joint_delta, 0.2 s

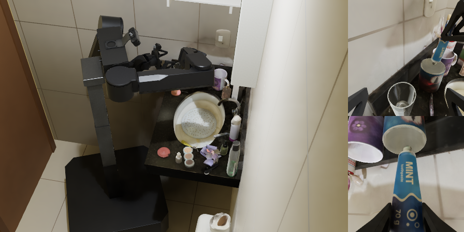R joints -88 2 109 -96 73 45 -16, 575 157 212, 50 52 -69, -71 70 1, 35. L joints -16 -22 -35 131 -13 54 -38, 417 220 190, 95 24 -20, 24 -97 0, 95. Torso joints 0. Base. Camera 45 -1542 1755, 15 65 -75, 98 -22 0

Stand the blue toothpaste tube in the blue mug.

R497500500501501500499489 L500500500500500500500499 B500500500
